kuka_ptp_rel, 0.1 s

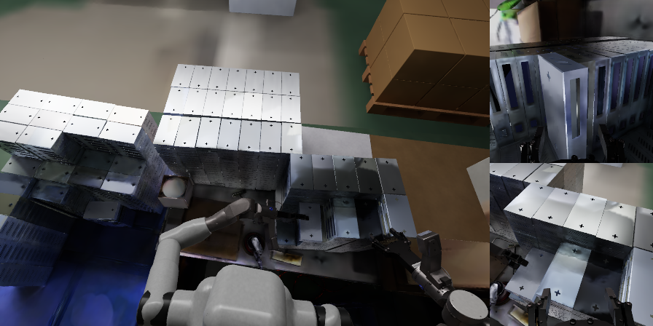R joints -73 43 110 -123 57 54 64, 257 -444 571, 76 29 -58, 37 -93 2, 70. L joints -43 12 65 -88 45 -27 -33, 349 -230 330, 2 -90 -44, 0 44 -90, 70. Camera 80 16 1359, 46 2 -89, 8 -100 2

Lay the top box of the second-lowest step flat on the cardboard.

L: PTP_REL {A1 2.03, A2 0.09, A3 -0.13, A4 1.90, A5 3.00, A6 -1.23, A7 7.31}
